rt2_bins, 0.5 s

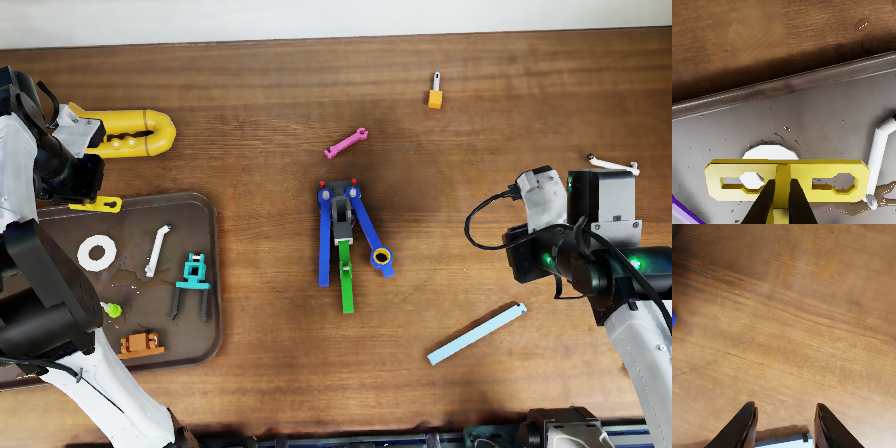R 272 -225 173, 47 13 -87, 26 -97 0, 28. L 390 401 109, 5 -2 -100, -13 -99 1, 7. Camera 27 35 890, 36 -1 -93, -4 -100 0

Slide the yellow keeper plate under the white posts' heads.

0 128 128 128 128 128 128 178 148 88 131 128 128 131 255
